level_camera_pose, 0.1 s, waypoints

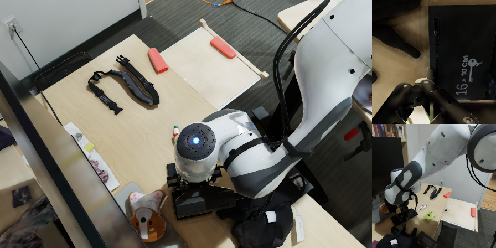R 18 813 212, 0 100 2, -98 1 -20, 64. Camera 832, 0 89 45, 100 0 0
R504703303500600502402501480064

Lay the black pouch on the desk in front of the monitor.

R503703302500600500402500481025
